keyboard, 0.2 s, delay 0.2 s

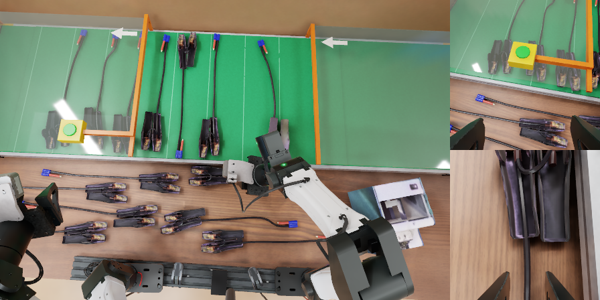R 60 825 124, -50 87 3, 6 0 100, 27. L -361 575 59, -14 64 76, 99 1 17, 64. Camera 858, 2 97 25, 100 -2 0

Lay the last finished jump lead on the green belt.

R> f5 x1
